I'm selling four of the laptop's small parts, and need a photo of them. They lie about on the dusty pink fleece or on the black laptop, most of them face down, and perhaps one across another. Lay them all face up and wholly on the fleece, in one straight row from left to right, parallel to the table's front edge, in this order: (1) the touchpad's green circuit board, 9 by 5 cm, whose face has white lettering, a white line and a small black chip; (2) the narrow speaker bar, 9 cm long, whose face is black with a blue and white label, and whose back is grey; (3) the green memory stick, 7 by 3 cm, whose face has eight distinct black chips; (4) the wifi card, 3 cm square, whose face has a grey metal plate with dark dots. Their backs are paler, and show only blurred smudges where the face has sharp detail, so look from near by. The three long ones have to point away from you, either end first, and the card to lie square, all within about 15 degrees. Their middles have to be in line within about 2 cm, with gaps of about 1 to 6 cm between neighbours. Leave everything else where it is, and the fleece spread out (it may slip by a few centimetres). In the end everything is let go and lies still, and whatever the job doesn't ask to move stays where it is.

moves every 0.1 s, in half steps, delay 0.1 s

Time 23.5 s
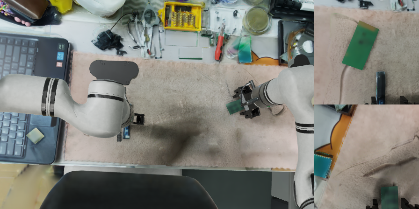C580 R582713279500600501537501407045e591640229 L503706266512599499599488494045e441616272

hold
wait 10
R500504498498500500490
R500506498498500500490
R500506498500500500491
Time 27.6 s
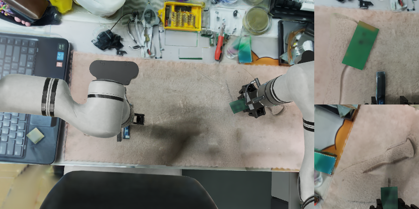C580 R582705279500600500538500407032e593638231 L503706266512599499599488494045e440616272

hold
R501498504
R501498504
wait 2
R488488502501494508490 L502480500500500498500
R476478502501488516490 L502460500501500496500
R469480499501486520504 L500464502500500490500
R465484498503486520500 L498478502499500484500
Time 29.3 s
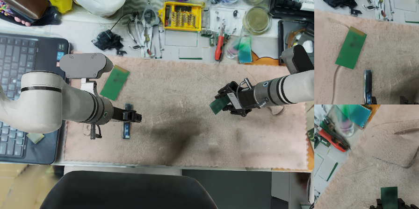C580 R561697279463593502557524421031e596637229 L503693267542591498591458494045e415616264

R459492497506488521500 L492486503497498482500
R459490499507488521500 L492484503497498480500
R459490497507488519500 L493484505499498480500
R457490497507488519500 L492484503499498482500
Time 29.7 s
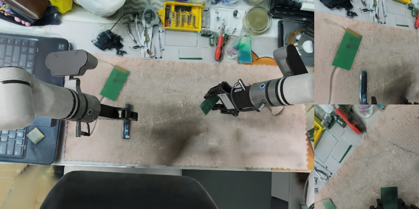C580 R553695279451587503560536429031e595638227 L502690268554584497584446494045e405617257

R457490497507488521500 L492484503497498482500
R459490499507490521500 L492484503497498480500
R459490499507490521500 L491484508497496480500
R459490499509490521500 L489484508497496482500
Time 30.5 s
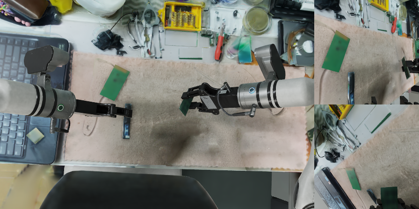C580 R537690278428570503557561446031e591642225 L499683269574567497567426495045e394619242

R459486499509492521500 L493484505497498480500
R459486499511492520500 L492484503495498481500
R459484499511492520500 L494484503495498481500
R461484498511492520500 L496484501495498483500
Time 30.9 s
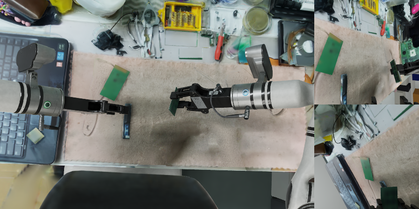C580 R529687278419559504551573455031e588644224 L498679270583556496556417496045e393622235

R461484498511494520500 L496482503497498482500
R462482500511494520500 L496482503497498480500e512528474
R461480498511494520500 L496484503497498480500
R464478500513494520500 L498482502497500480500
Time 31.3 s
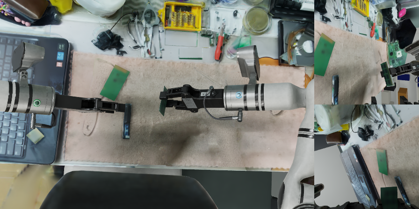C580 R522683278411546504542583464031e585645224 L497676271589545496544410497045e395627230

R464478500513494520500 L498482502497500480500
R465478500513496520500e496502499 L498482502497498480500
R464474500513496520500e498502498 L500482502497498480500
R469474499513496520500 L500480502497500480500
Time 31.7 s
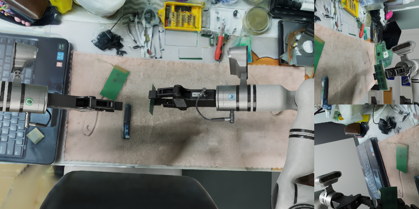C580 R515678278406533504531592475031e583646224 L496672271595532496532405498045e398631228

R472472501513496520500 L502480502497500480500
R469470499513496520500 L502480502497500480500
R471468499513496520500 L504480501499500480500
R473466498513496520500 L504480501499500482500
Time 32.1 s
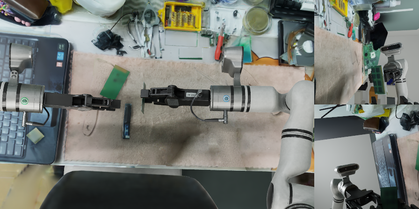C580 R509672278402519505519597486031e581647224 L496668272598519496519402499045e401634227

R484478501508498511500 L504486501498500488500
R488480500506500511500e508498499 L504490501498500490500
R488478500508500513500e510498498 L504488501500500488500
R492482501508500511500 L506488501500500488500
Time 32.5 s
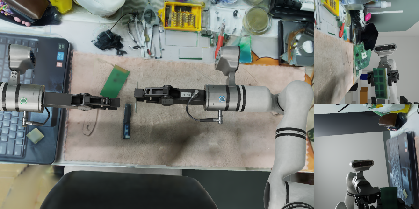C580 R506667278401510504509599492031e580647224 L497665272599510496510401500045e403636228

R494490501505500505500 L504492501499500494500
R494490499505500505500 L504494499499500494500
R494488499505500507500 L504494499499500492500
R494486499506500509500 L504492499499500492500
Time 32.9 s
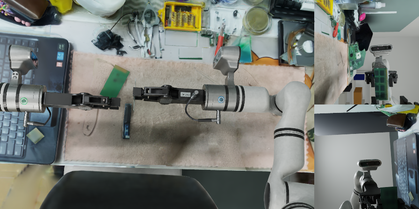C580 R505665278400505505505600497031e580647225 L498664272600505496505400501045e405638228

R494486499505498507500e509496503 L504492501499500492500
R492484499505498507500e511496502 L504492501501500492500
R496490503503500506500 L504494499
L502496500
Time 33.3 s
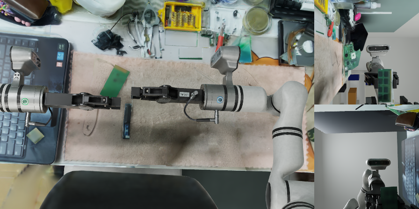C580 R504662278400500504500600500031e581647225 L498663272600500496500400501045e407639229

hold
hold
hold
L512500500
L522500500
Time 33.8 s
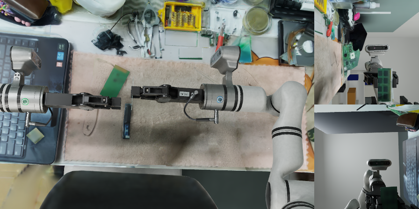C580 R504662278400500504500600500031e580647225 L499662272600500496500400501045e407639229

L524500498
L520500499
L516500499
L516500497
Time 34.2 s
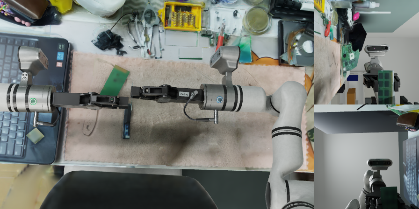C580 R504662278400500504500600500031e580647225 L503662272600500496500400500045e409640229

L516500497
L516502497
L510502498
L504502497
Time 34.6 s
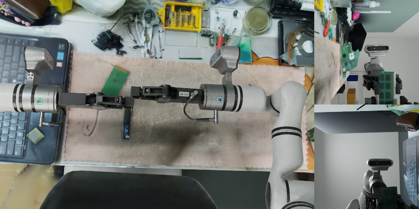C580 R504662278400500504500600500031e580647225 L505662272600500496500400500045e409641229

L502500500
hold
L502502500500502500460
L502502498500502500460
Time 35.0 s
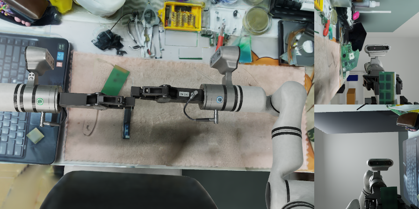C580 R504662278400500504500600500031e580647225 L505662272600500496500400500034e409641229

L500500498500500500467
L500500498500500500470
L500500500500500500470
L500500500500500500470
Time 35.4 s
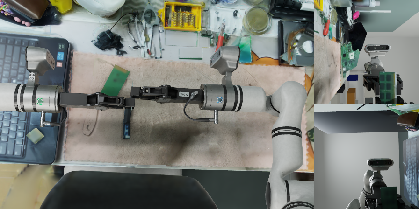C580 R504662278400500504500600500031e580647225 L505662272600500496500400500031e410641229

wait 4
R502500500500500500528
R502500500500500500528
R502500500500500500520
R502500500500500500505
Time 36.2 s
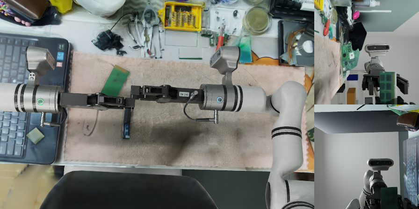C580 R504662278400499504499600500057e581646225 L505662272600500496500400500031e409640229

R524502498502500498500 L497514496500500510490
R544502497e534486498 L493530493500500522490
R553504500500502490500e543482493 L502546488501500532490
R551506500497502482500 L512552486502500536490
